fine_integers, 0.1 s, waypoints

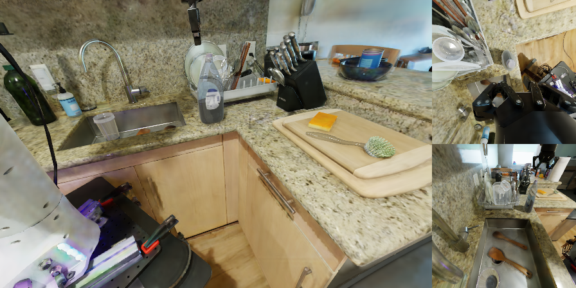R 607 64 475, 1 -5 -100, -78 -62 2, 52. Camera 53 -431 516, 65 53 -55, 59 -80 -7
60744,6432,47525,27974,-13439,477,5209

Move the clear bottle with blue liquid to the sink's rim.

62258,6467,47456,28654,-12691,108,5170
